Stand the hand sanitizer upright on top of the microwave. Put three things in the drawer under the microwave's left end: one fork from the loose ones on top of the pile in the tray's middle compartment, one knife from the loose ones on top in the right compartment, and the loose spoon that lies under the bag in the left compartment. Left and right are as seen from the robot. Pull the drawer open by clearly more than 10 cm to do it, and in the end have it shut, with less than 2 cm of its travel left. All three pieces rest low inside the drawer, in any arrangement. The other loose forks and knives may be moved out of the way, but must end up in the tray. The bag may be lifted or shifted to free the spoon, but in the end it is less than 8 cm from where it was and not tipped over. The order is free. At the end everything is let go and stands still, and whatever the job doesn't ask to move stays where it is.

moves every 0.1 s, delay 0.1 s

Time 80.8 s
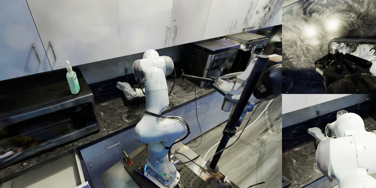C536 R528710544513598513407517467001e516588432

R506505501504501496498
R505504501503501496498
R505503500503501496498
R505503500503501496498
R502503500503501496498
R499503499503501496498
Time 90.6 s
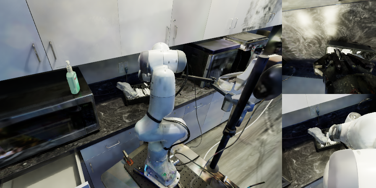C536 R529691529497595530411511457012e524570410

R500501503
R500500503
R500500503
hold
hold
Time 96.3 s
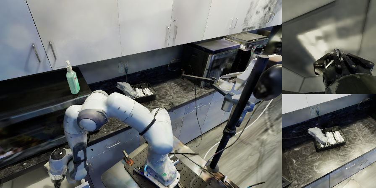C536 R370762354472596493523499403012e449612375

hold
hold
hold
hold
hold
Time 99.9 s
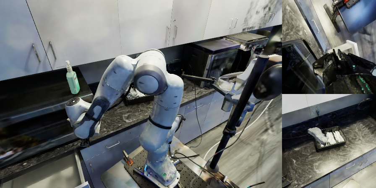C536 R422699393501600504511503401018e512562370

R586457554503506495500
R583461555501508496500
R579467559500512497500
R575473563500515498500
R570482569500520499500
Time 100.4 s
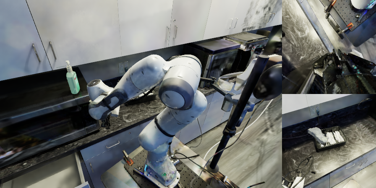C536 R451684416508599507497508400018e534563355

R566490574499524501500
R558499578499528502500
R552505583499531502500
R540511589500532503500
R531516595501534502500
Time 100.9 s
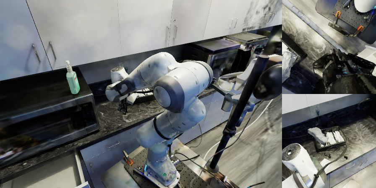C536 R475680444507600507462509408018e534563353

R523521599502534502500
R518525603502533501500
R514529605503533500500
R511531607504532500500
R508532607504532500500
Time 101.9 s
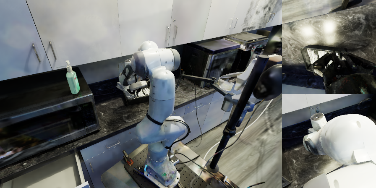C536 R490693514512598514407516466018e516569406

R487531547495506497500
R488525535495504497500
R491517521496502498500
R494510512497501498500
R496506505497500498500
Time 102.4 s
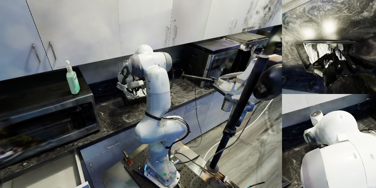C536 R487700526514598511406517471018e512577420

R497505502497500498500
R498505500497500498500
R498506500497500499500
R498506500
R498505501
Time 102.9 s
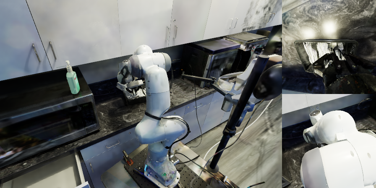C536 R487701526516598510406518471018e511578421

R499503501
hold
hold
R499499499
R499499498
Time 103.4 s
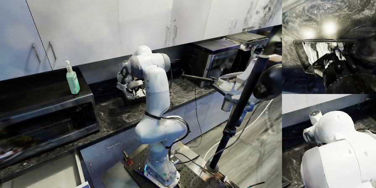C536 R486702527516598509406518471018e510580423

R499499498
R499499498
R499499498
R499499498
R499499498
R499499498
R499506498500500500500
R499513498501500499500
R498527498503501499500
R498539499504502498500
R497540507505502498500
R497536514505502498500
R496526523505502499500
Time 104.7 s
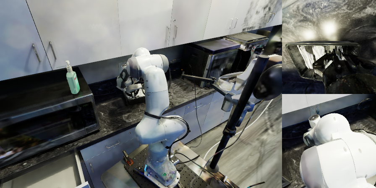C536 R485710525517598509406519472018e509582425

R494517530504502500500
R499510530505501496500
R504507525506502491500
R510506517507502487500
R514505511507502484500
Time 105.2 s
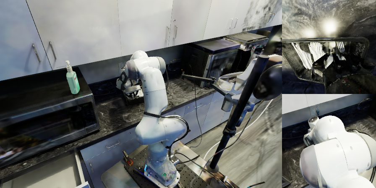C536 R484715531520597511406522474018e506587430

R512504512505501487500
R510503516504501491500
R508503516503501495500
R508502515503501496500
R507502513503500497500
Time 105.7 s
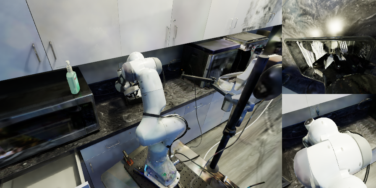C536 R486716532530594514409532476018e502589430

R506502511502500497500
R505501510502500497500
R505501510502500497500
R504502509502500498500
R503502506
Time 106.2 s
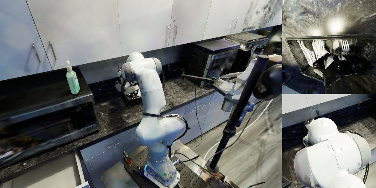C536 R487716534531594515409534476018e501590430

R501501503
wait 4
R501499497
R503499494500501500500
R506499494
R509499493
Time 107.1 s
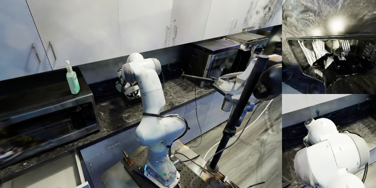C536 R488717535532593516409535477018e501591431

R508499492
R507499492
R503499495
R501499498
R500499501
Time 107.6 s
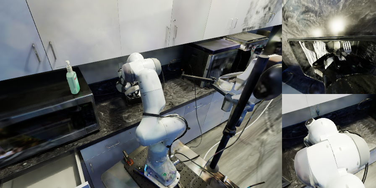C536 R489717535533593516409536478018e501591431

R499500504
R499500507
R498501508
R499501506
R499501504
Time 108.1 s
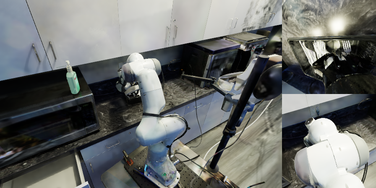C536 R488716537533593516409536478018e501592432

hold
hold
hold
hold
hold
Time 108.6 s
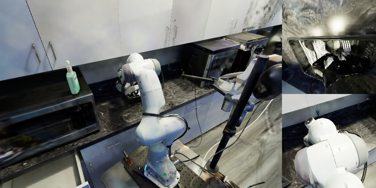C536 R488716538533593517409536478018e501592432

hold
hold
hold
hold
hold
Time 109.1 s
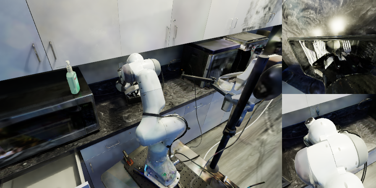C536 R488716538533593516409536478018e501592432

hold
hold
hold
hold
hold
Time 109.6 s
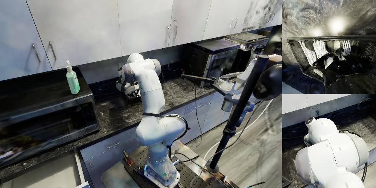C536 R488717538533593515409535477018e501593432

R497500500500500502500
R494500501499500505500
R492500502499500506500
R492499503499499507500
R494499502499499505500
R496499502500499503500
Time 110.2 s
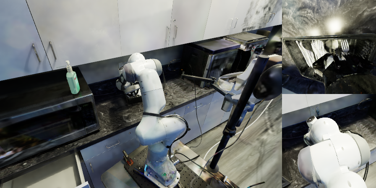C536 R487717538528595513407530477018e502593433

R497499502
R497499502
R498499502
R498499502
R498499502
R498500502
R499500502
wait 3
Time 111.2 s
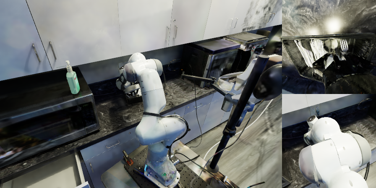C536 R486716538526596513407528476018e503593433

hold
hold
hold
hold
hold
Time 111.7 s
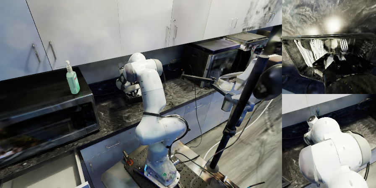C536 R485716538525596514407528476018e503593433

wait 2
R498500500499500503500
R495500501499500505500
R492499501498500506500
R491499502498499507500
R492499501498499505500
R493498501499499503500
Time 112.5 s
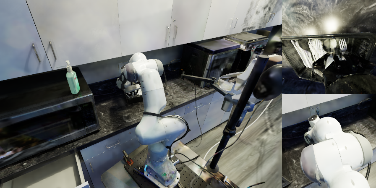C536 R484717539520597512406523476018e504593434

R494498501
R495498501
R495498501
R495498501
R496499500
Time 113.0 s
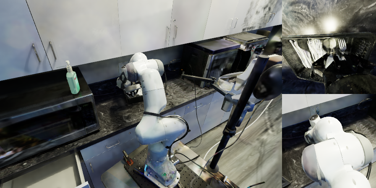C536 R484717539519597512405521475018e505593434

R497499500
hold
hold
hold
hold
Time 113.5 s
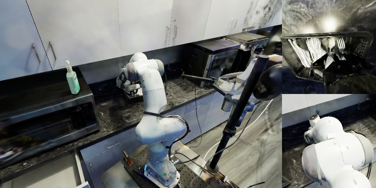C536 R482716539518598512405520475018e505593434

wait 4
R504502500501501500484
R506503501503501500484
R506506502504501500485
R505510502505500500494
R504512501505500500500
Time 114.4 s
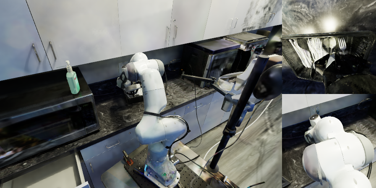C536 R484717540518598513405520476000e506593435

R503514501505500500500
R503511500504500500500
R503507500504500500500
R503503500504500499500
R503500500504501499500
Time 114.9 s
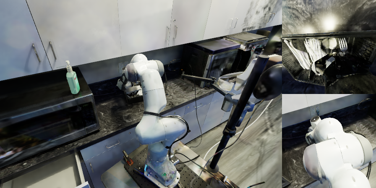C536 R484720540517598514405520475000e505594435

R503500499504501499500
R503500499504501499500
R503500498503500499500
R503499497
R503499496
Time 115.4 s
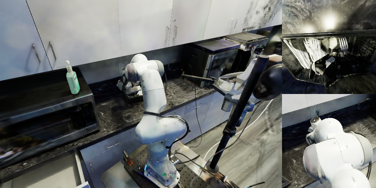C536 R484720541516597517405520476000e505594435

R503499496
R502499496
R501499496
R500499497
R499499498
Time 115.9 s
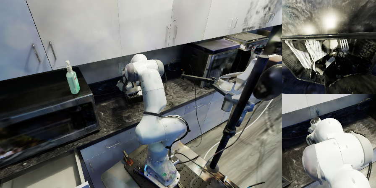C536 R485720540517597517405521476000e505594435

hold
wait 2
R500500497
R502500494499501500500
R503500491498501499500
R504500489
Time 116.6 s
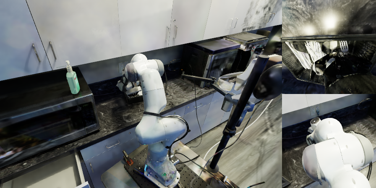C536 R485720539517597517405521476000e505593434

R503500491
R503500493
R503500496
R503500497
R503500497
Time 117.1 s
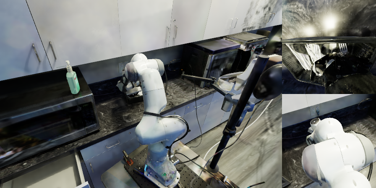C536 R485720538517597516405521477000e505592434

R503500497
R503500497
R503500498
R502500498
R502500499
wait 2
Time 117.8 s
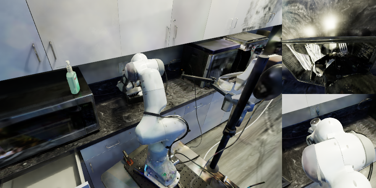C536 R485720537518597516405521477000e505592433

hold
hold
hold
hold
R499496501499500499514
R499491502
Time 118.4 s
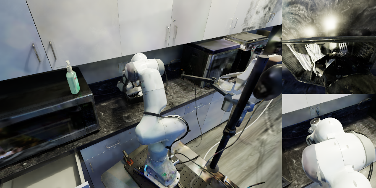C536 R486720537518597515405521477002e505592433

R503488504500500492514
R507488506501501487505
R507492511502501487500
R503495514502501491500
R499499515502500495500
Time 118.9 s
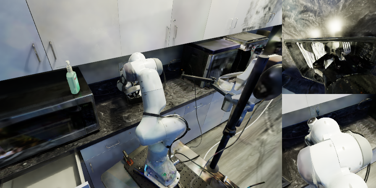C536 R489717535530594514408532478017e503591432

R498502516
R496504515
R494505514
R493505514
R493504514
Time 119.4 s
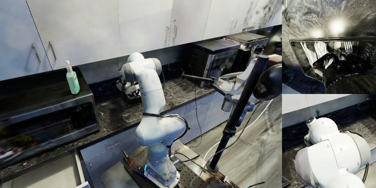C536 R491716536533593514409536478017e501591432

R494504513
R495503510
R497502507
R499500504
hold
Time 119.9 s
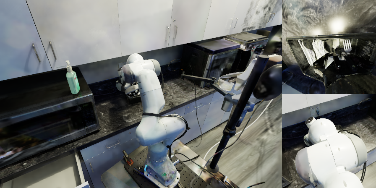C536 R489717539533593515409536478017e501594433

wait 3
R499497495499499504500
R497495490497499508500
R492488482494498513493
R486482474492496519493
R477472467490494522487
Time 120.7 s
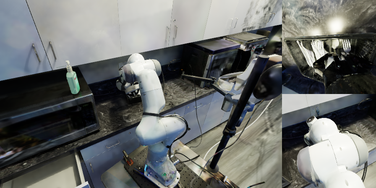C536 R488717539529595513408531477012e502593433

R472466461488493523493
R470469458490493519493
R471475456492494514500
R476484457494496509500
R480491458495497505500
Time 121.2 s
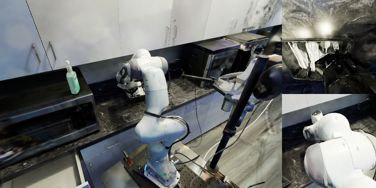C536 R478708531507600505405508471000e509586429

R486494461496497504500
R491494464497498503500
R493494466498499503500
R493493467499499503500
R492493469499500503500
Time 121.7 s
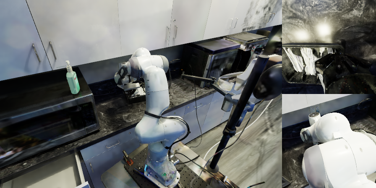C536 R476708523506600502405507468000e510583426

R491493471500500503500
R492494475500500503500
R492494478500501503500
R493495480500501503500
R493495482499501503500
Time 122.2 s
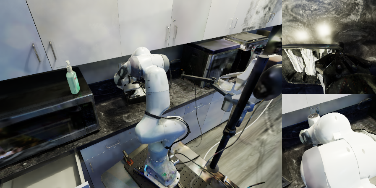C536 R475708520506600502406507468000e510581424

R493496483499501503500
R493496483499501503500
R494496484
R496497487
R499499492
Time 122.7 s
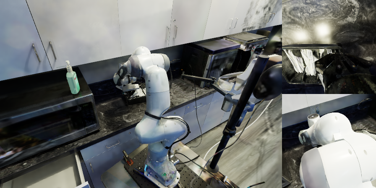C536 R474707517504600501405504469000e510579422

R501500497
R501502500
R501502502
R501502503
R501502503
R501502503
R501502503
R501502503
R501502503
R501502503
R503498506500498500500
R504493508500497500500
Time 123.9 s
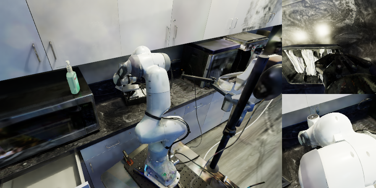C536 R473706515504600501405504468000e511578421

R513485516501497501514
R521478523502497503505
R532476530502498504511
R541476534501499505500
R544482536501499505516
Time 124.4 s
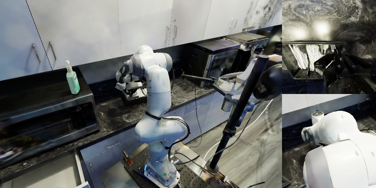C536 R481702523499600504406501465014e514579422

R544489537500499504509
R535500535499499503509
R525510533498499503500
R513513527497499502500
R506513522497499502500
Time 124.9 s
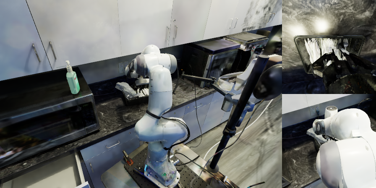C536 R495700533495600505406497465025e519581425

R501507515
R499502510
R498498506
R499496503
R499496502
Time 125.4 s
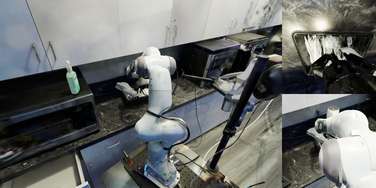C536 R496703538494600505406496465025e519585430

R499497502
R499498502
R499499502
hold
hold
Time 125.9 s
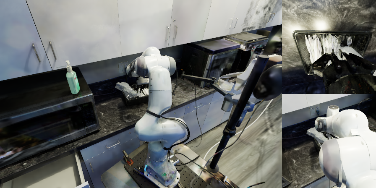C536 R496702538494600503407495465025e519585430

hold
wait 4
R497499495501500498500
R493498491502501495500
R486498480504501490486
R480497471507502484486
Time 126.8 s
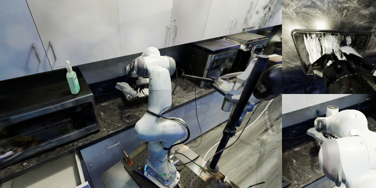C536 R494703538494600503407496464024e518585430

R480505466510504477483
R482513465513506474492
R490522474513507477494
R498530483512506481500
R506529497510505486500
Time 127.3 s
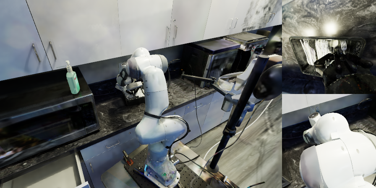C536 R485709527523597511408525469005e507584426

R510527508508504490500
R509519515507502494495
R506512520506501496514
R503505519506501498500
R500501515506500498500
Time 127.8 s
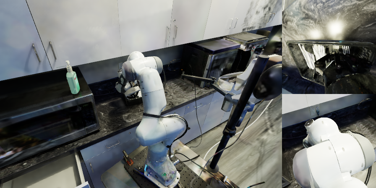C536 R487717529531594513410533472012e502587428

R500499511505500498493
R500499508505500498485
R500499507505500498488
R500499506504500498500
R500500505504500499500
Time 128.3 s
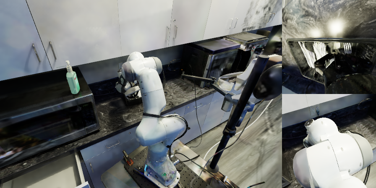C536 R487717530531594514410534473005e502588429

R500500503
hold
hold
R501500498
R500500498
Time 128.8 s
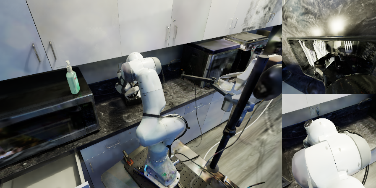C536 R487717532532593517410536474005e501589429

R500500497
R500500497
R500500497
R500499498
R500499498
R500498499
R500498499
R500498500500501500495
R500498502500502500514
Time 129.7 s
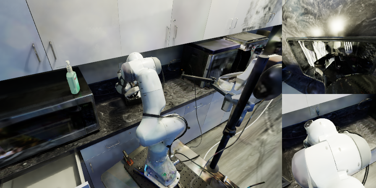C536 R487717531532593517410536474005e501589429

R500498503500503500500
R500499504499504500500
R500499505499503500500
R500499505499502500492
R500499504
